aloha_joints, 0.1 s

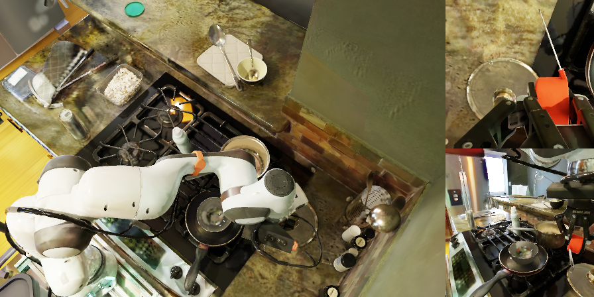R joints -22 9 -21 -108 2 120 -63, 451 -409 206, 0 -6 -100, -33 94 -5, 30. Camera 153 -486 1297, 34 30 -89, 64 -77 -1
[-0.380, 0.153, -0.362, -1.893, 0.028, 2.093, -1.095, 0.34]

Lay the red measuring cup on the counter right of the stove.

[-0.442, 0.220, -0.385, -1.808, 0.098, 2.049, -1.231, 0.00]
